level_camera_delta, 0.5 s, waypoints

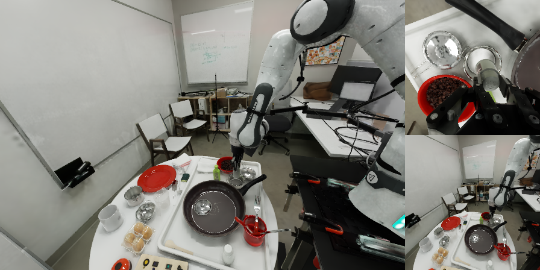R 157 560 649, 0 100 -2, -60 -2 -80, 34. Camera 694, -4 45 89, 100 8 0

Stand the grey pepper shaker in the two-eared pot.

R500545504502506500466
